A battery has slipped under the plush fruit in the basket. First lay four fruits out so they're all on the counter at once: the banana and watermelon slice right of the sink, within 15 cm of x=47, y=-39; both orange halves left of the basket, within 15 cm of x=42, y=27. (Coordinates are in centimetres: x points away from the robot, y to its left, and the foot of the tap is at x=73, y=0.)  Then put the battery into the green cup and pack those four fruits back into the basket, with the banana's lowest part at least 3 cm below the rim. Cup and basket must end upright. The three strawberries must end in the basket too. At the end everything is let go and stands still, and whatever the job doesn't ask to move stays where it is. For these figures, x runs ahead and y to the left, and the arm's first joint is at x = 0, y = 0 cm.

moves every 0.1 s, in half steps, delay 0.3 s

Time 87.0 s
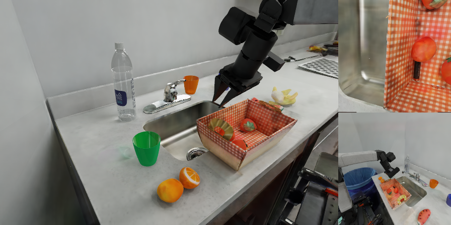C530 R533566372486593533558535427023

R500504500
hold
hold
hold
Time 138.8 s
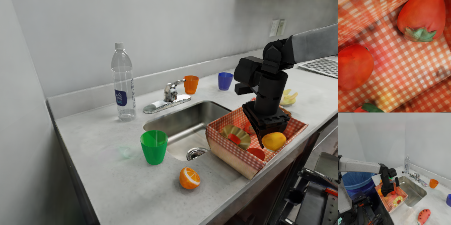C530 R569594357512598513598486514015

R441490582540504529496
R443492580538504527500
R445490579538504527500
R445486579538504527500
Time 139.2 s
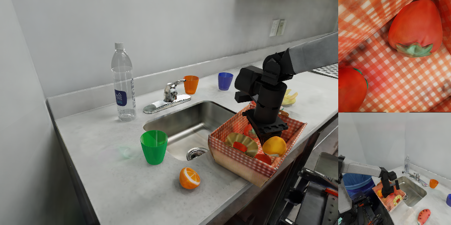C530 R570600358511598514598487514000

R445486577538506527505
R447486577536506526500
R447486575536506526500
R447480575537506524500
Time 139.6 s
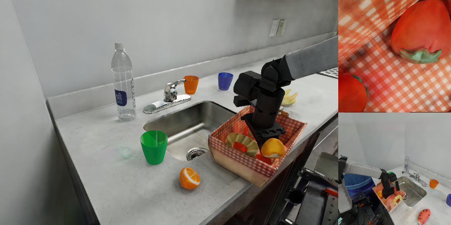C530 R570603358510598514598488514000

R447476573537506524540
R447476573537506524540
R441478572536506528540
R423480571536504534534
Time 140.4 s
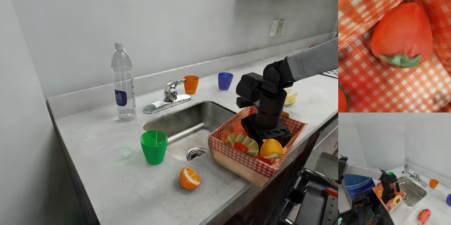C530 R574604359516597516597481515054

R496500502502500502505
R494500502
R494500502
R494500502
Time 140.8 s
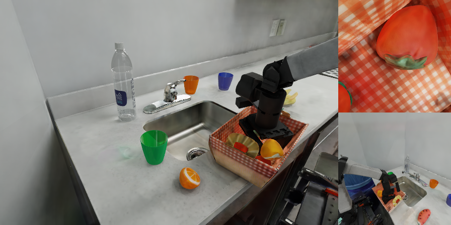C530 R574604359516597516597482517059

R494482504502502502495
R492462505502502502495
R487438511504502504500
R470412534517504513500
R454390559531504524500
R450378567538504531500
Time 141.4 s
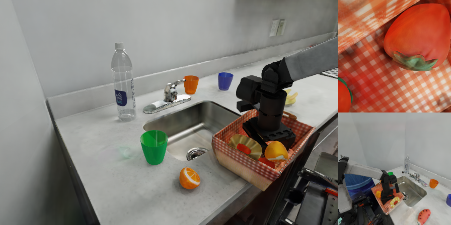C530 R577603354521598507596478520053

R452364565540510535500
R456354559542514537500
R467354550540530539495
R477358539537542540495
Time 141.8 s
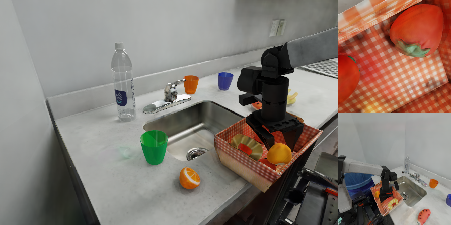C530 R578595352523597501595477522054

R480392533535552542490
R478422533535556542494
R476448533537558542493
R471462538539558543500
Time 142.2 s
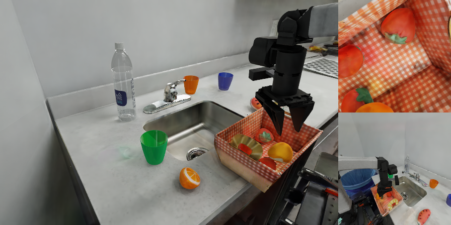C530 R578576353515599501598485510046

R473470540539558543500
R473470548543560543500
R475472552545560541500
R474472558547560541500
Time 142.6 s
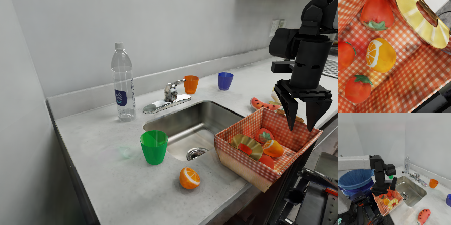C530 R581572349508600497599492488039

R474470562548556539500
R474468568548552535500
R475466573550544531500
R477466573550542529500
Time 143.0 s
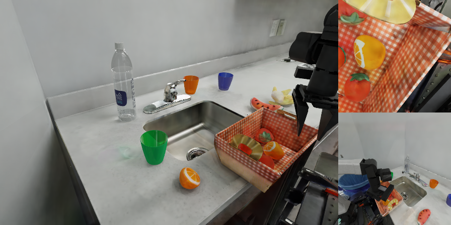C530 R583574343498600494592499461039

R481466573550544529500
R483464573548542527500
R481462575549532521500
R479460579549522517500
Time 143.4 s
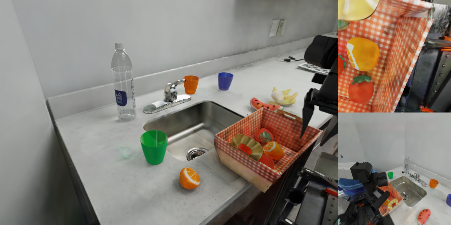C530 R583575341489599497580507441039

R481460581549514513500
R483460581547512511500
R483460581547510511500
R485460579548510509500
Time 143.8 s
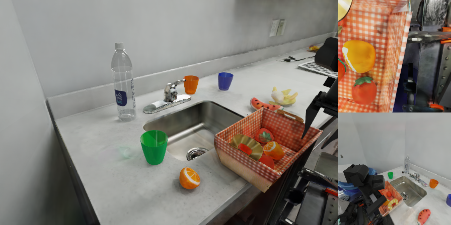C530 R583576340484599499572511431039

R485462577546508509500
R488468569540506507500
R490476559532504506500
R493488546522502503500
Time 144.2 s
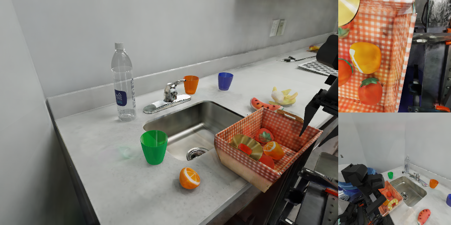C530 R582574342482598504570516430039

R496494532516500501500
R497496522510498501500
R499498514506498500500
R500500506
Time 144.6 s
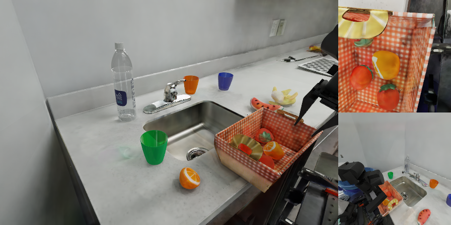C530 R581571348480597516567526431039

hold
R502504496
R502504496
R502504496
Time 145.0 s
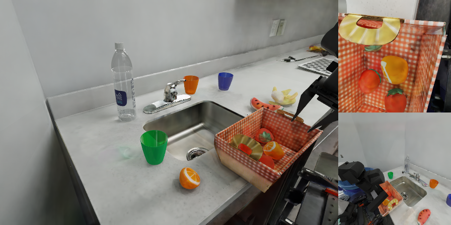C530 R581570351479596521567529432039

R502504496
R502504496
R500502496
R500502496
R500502496
R503510486498506500511
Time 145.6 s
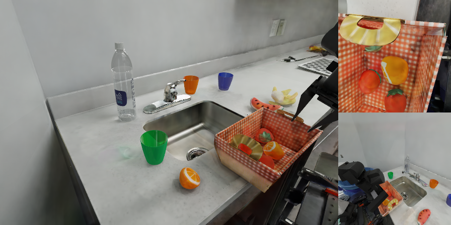C530 R581570351479596521567529432039

R504516476498510500511
R508524464498514500506
R511528459498516500500
R510530465498518500500
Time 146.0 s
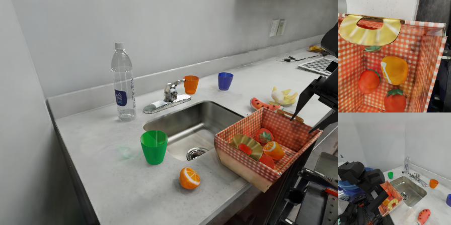C530 R581571351479596520567529432048

R510532469498520500500
R507536480498516498500
R503536492500512498500
R500534506502508498500
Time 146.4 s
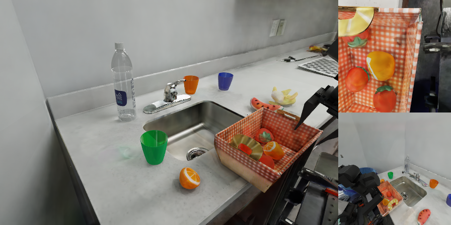C530 R582575344480596520564528428051

R495534514504508500500
R493532516506506500500
R491534515506504500500
R493534516506504500500
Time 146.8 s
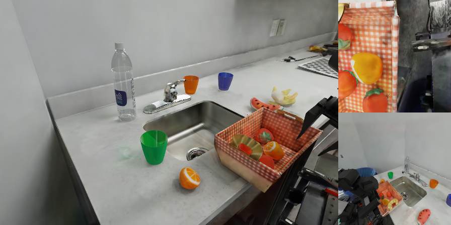C530 R583580342482597518560526425051

R493534518
R493534516
R493532516
R493528514
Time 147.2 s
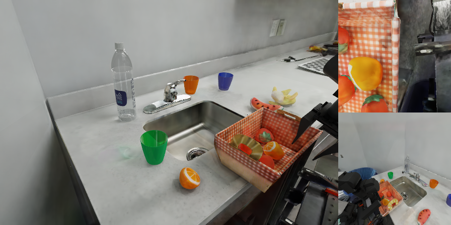C530 R582583343482596520560527425051

R493526512
R493524512
R495526510
R495522508
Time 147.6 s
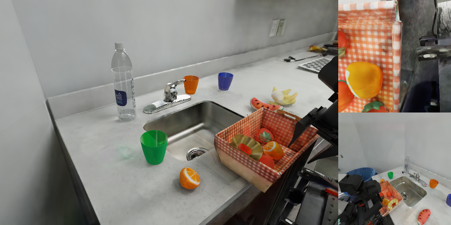C530 R582587344482596520560527425051

R498518506500504500493
R498512504500502500493
R498510502500502500487
R498510500500502500487
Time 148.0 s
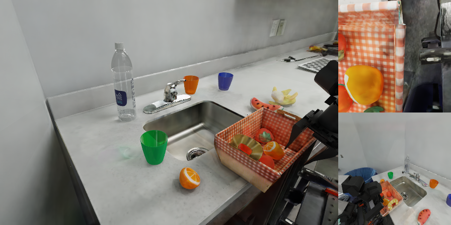C530 R581590345482596521560528425051

R498508500500502500487
R498508500500502500487
R500506500500502500487
R500502500502502498493
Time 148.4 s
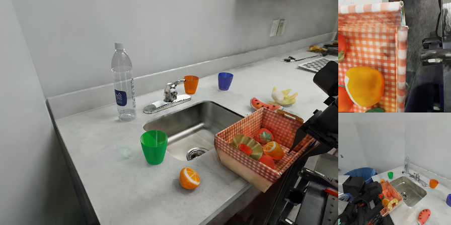C530 R581591346482596521560528425026

R500500502502502498492
R500498500502500500495
hold
hold
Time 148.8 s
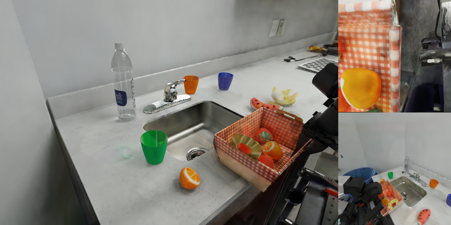C530 R581592346482596521559527424006

hold
hold
hold
hold
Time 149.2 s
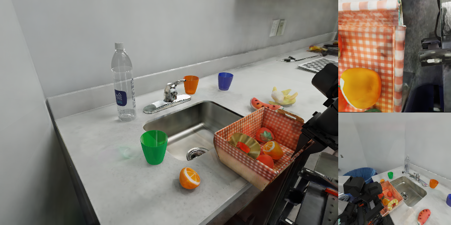C530 R581592345483596521559527424003

hold
R493500510
R487500517500502500497
R484500527
R480498535500502500514
R479498543502502500496
R479498547
R481494547504502500495
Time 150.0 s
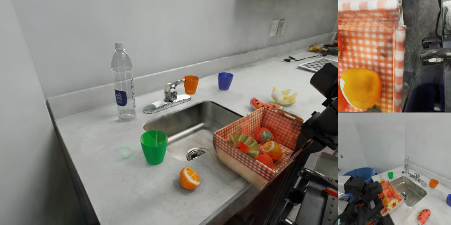C530 R580592346483596520559527424003

R481492549
R485492541506502500500
R485492539506502500500
R488492535
